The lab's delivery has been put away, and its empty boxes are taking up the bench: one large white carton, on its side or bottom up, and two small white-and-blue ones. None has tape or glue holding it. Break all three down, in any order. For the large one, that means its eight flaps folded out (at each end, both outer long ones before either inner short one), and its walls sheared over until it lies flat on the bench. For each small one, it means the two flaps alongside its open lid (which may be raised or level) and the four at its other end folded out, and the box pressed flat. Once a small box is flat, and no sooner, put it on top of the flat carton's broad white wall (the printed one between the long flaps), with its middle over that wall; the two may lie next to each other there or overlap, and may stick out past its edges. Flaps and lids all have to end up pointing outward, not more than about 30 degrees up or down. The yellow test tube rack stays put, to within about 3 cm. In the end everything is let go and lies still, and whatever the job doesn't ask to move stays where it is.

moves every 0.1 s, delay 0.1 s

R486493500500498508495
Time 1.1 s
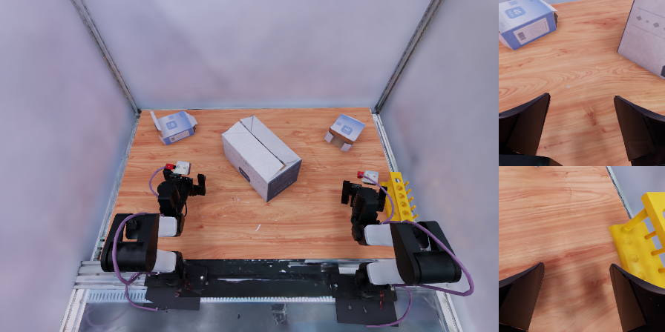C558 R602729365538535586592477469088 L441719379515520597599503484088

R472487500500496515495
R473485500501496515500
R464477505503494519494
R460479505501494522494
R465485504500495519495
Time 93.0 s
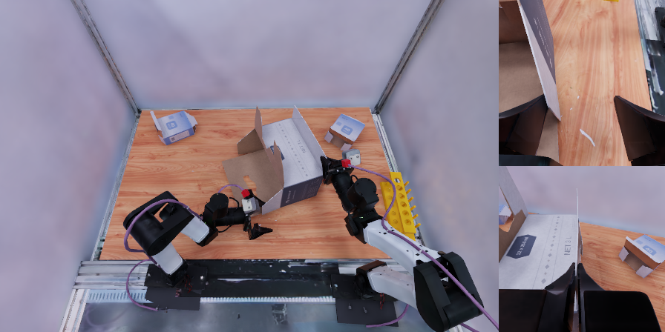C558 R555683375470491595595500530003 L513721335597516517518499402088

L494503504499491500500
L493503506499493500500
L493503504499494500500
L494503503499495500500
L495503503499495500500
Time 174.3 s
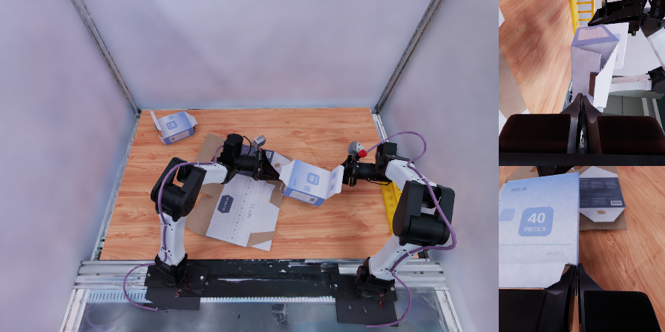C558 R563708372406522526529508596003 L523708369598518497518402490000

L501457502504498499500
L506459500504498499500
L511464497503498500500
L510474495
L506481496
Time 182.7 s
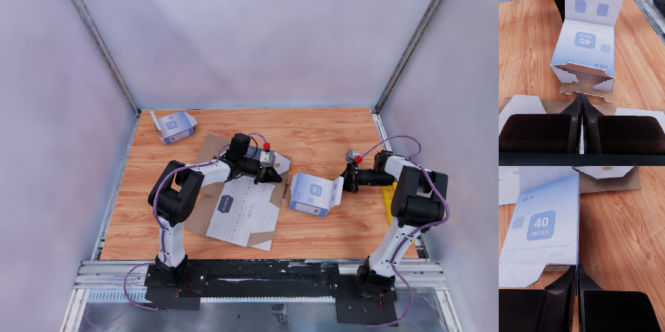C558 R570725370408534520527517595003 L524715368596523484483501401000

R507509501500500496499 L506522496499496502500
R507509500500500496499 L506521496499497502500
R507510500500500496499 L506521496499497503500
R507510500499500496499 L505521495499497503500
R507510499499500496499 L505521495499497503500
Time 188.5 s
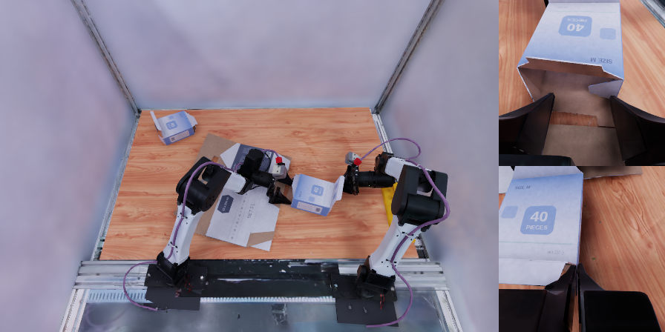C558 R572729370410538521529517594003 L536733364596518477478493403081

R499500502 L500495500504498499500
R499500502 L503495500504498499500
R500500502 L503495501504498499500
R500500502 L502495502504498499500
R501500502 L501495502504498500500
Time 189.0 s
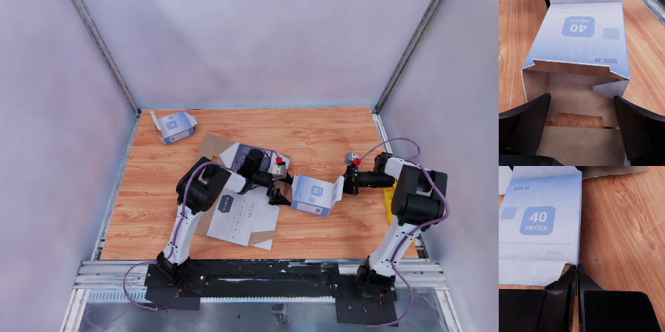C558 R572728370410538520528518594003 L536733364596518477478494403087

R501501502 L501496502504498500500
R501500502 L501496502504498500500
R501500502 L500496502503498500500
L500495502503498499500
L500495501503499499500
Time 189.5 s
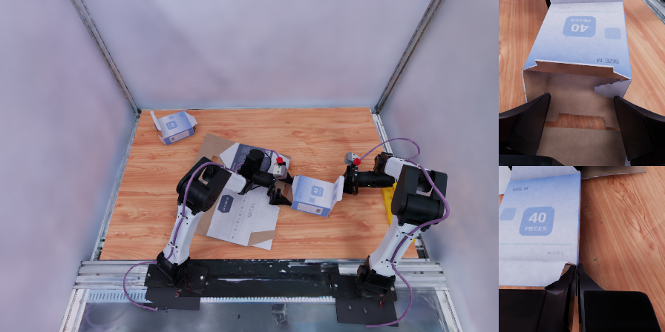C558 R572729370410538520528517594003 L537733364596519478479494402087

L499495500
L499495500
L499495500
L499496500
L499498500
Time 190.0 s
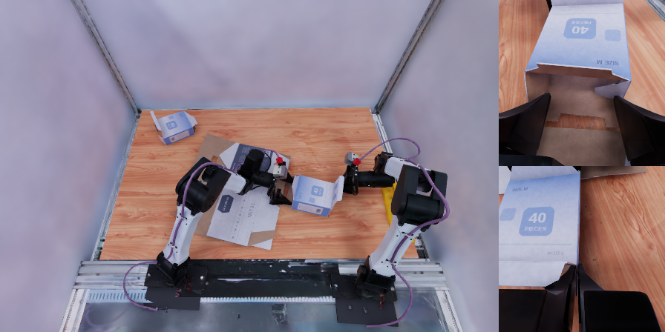C558 R572728370410538520528517594003 L537732365596519479480497402087

hold
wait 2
L493499501499504501500
L487497502500509502500
L486497498500512503491
L489494496500515502491
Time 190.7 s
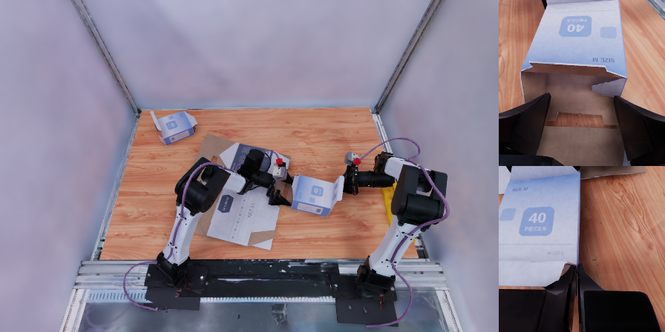C558 R572728370410538520528517594003 L536733364595520476476498403086

L490493492499515502487
L491495487498516502493
L489497484497516503490
L488499483496516503494
L488501482495516503490
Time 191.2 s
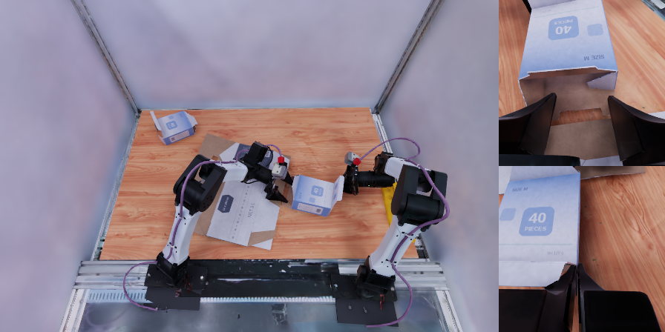C558 R572728370410538520528517594003 L534730363590525464462503408070

L486507479493516504494
L493515474490513504495
L499519469488510504500
L507516467487507503500
L515512470489506502500
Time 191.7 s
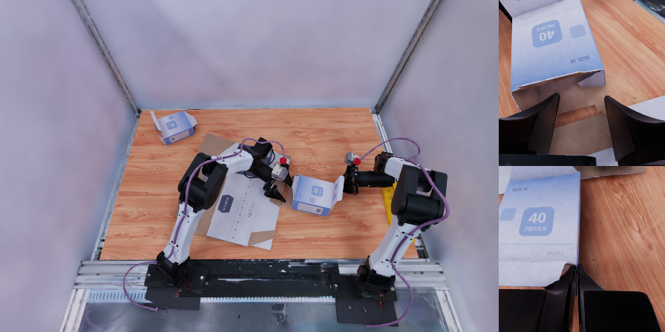C558 R572728370410538520528516594003 L533729361583529453449506414062

L512511475489505501500
L506511482489503502500
L499511485490501501500
L498511481490501501500
L491510483490501501500
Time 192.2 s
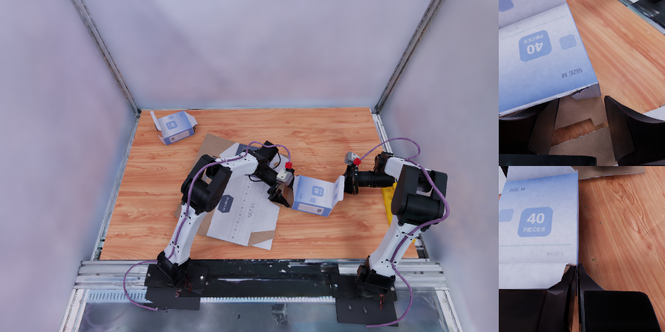C558 R572728370410538520528516595003 L536730356581529449446505416062

L486503489491501500500
L482496494493501499500
L478495493493501499500
L475494490492497499500
L476493487492493499500
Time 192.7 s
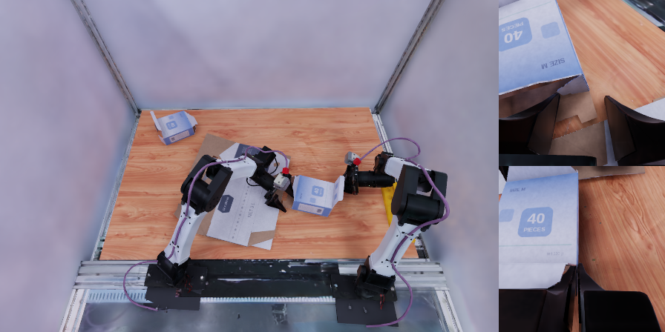C558 R572728370410538520528516595003 L532734353580529448445503417062

L482492487492493499500
L491491492494492498500
L497492498496492497500
L495496496495492498500
L496495498495493499500
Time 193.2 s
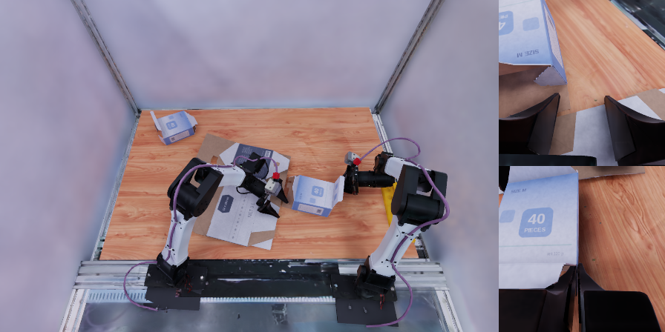C558 R572728370410538520528516595003 L526733347584527453452500413062

L499494500496492499500
L500496498497491500500
L499498496497490501500
L501498500497492501500
L503497504498494500500
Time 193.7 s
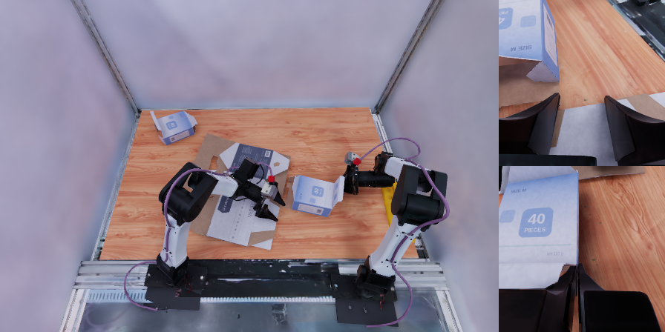C558 R572728370410538520528516595003 L524732344588526461460500408062

L504498504497496500500
L502500501497498501500
L501502499496499502500
L500502498496499502500
L500502499497499502500
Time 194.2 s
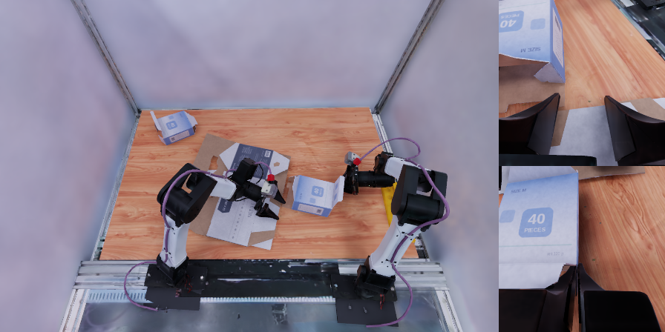C558 R572728370410538520528516595003 L524731346590525465463500407062

hold
hold
hold
hold
L497499499499502499500
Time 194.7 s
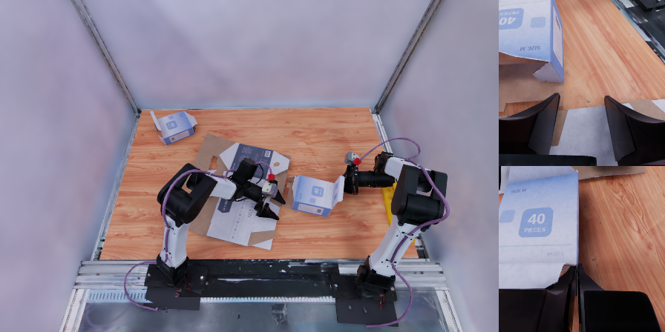C558 R572728370410538520528516595003 L524731346590525465464498407062

L494497499499504498500
R497501492500497500499 L496498495499508498500
R495500483500495500499 L499497491499511497500
R492500476500493500499 L503496489499514496500
R490501469499492500499 L503500485498515496500
R489501466498492500499 L502505481496515498500
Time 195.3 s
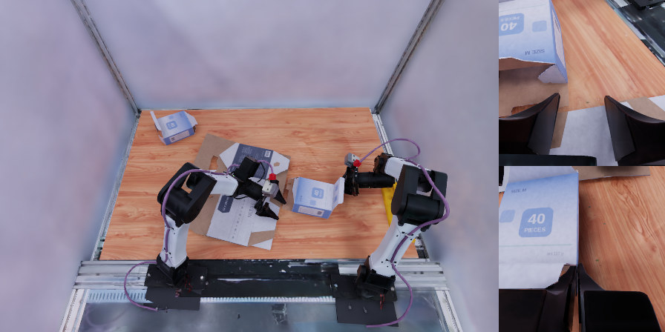C558 R571728368409538518525515596003 L525730345588526460458500409062

R490499468499492500499 L501508478495514498500
R492499470499492498499 L500506479494512498500
R494499476499493497499 L499503484495509497500
R495499478499494497499 L500501487495508497500
R496499479499494496499 L501500489495507497500
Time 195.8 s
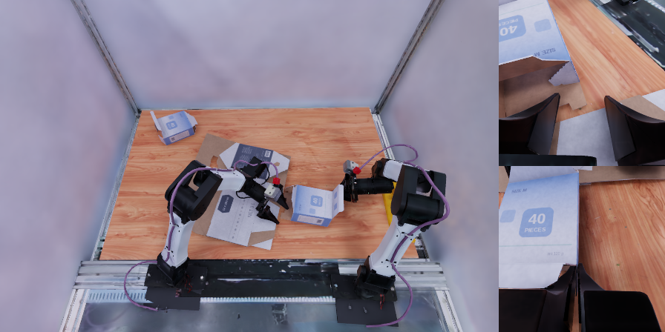C558 R568729361407535513519516597003 L525732341582527449447499415062

R496499478499494496499 L502500490495507497500
R496499477499494496499 L502500489494507497500
R496499477498494496499 L501500488494507497500
R496499479498495496499 L501500489494506497500
R497499482498495496499 L501499491494505497500
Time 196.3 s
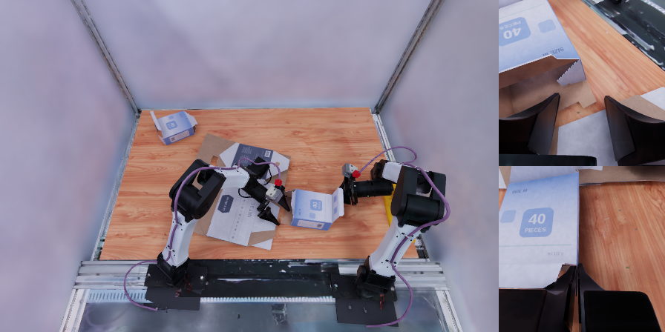C558 R567729358407535510516515598003 L526732339579527444442500418062

R498499484498496497499 L500499492494503497500
R499499487499496497499 L501498494494502496500
R499499487499497497499 L501498495494502496500
R499499488498497497499 L501498495495502496500
R500499488498497497499 L501499496495501497500
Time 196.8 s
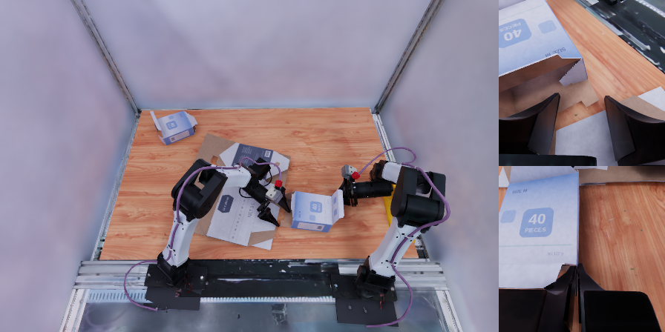C558 R567729357407535508514515598003 L526732338577526442440500420062

R500499490498498497499 L501498498497501498500
R500498493499498498499 L501497499
R500498496 L501498500
hold
hold
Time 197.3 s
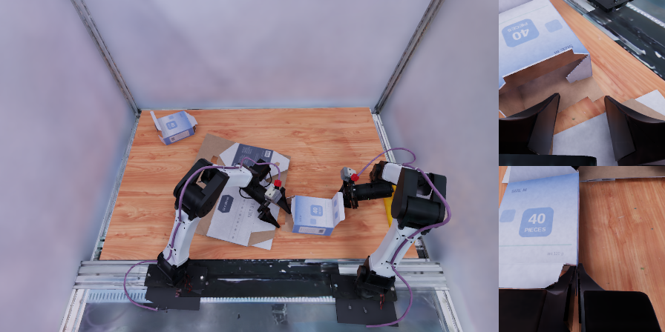C558 R567729353408538505512517598003 L526732337577521440439498421062

R500499502
R500499502
R500499502
R500499502
R500499502
R500499502
R500499502
R500499502
R500499502 L505502495500501500500
R500499502 L511503490499502499500
R500499502 L516503484499503499500
R500499502 L517505481498503499500
R500499502 L516506480497503499500
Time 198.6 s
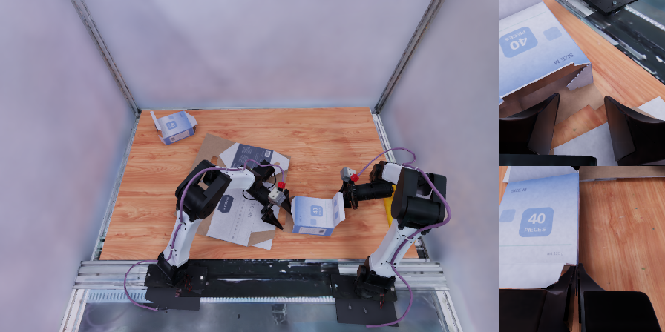C558 R567729353408538505512517598003 L530732334576521438437499423062

R500499502 L515506481497503499500
R500499502 L510504488497502499500
R500499502 L507502493
R499499502 L504501491500501497500
R498499501 L503501488501501497500
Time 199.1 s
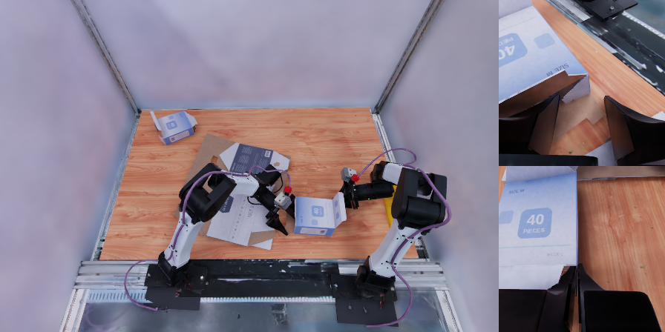C558 R567729353408538505512516598003 L533733330574520436436495424061

R498499501 L502502488501501497500
R498499501 L502501490
R498499501 L495501491
R498499501 L489501491
R498499501 L483501490
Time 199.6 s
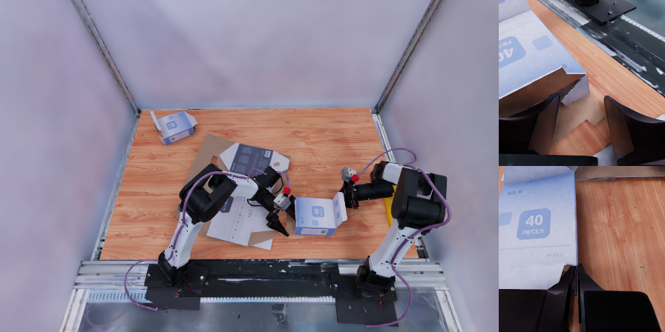C558 R567729353408538505512516598003 L534733329575516436435497424061

L478501490
L475501490
R502499501 L472500491501498502500
R503499502 L473500487500492503500
R504500502 L475500485499487504500
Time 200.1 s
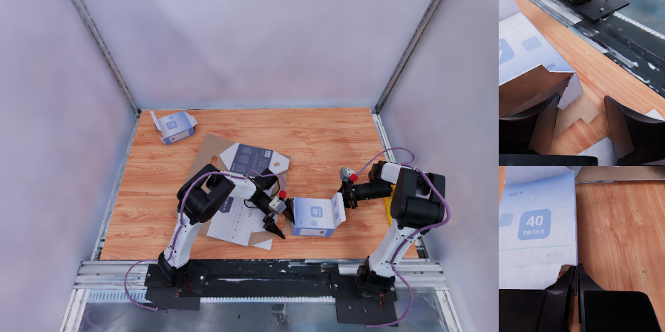C558 R566728353407537504511517598003 L530734326574516435434500425061

R504500502 L483499489500486503500
R503501501 L495497500502484502500
R502501501 L502497505503484501500
R502501501 L502497504503482501500
R502501501 L503497504503485501500
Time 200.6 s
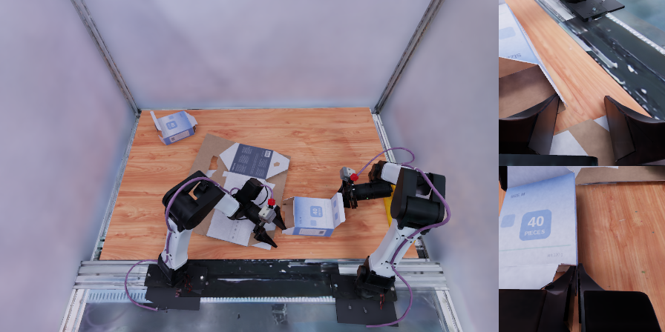C558 R566728353407537505512517598003 L523734320581516443443496418061

R502501501 L504496503502483502500
R502501501 L505496502502481502500
L503496502502483501500
L502496503502487501500
L502495507502490500500
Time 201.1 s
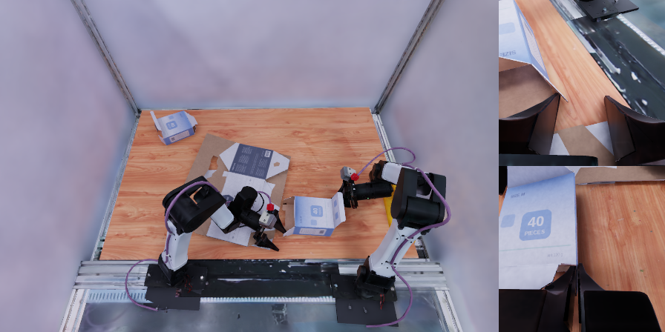C558 R566728354407537505512517598003 L524734318587518454454496411061

R500502499 L502495509502492499500
R499502498 L501495507503493499500
R499502497 L500495506503494499500
R500502498 L500496505503496499500
R500502498 L500496505502497499500
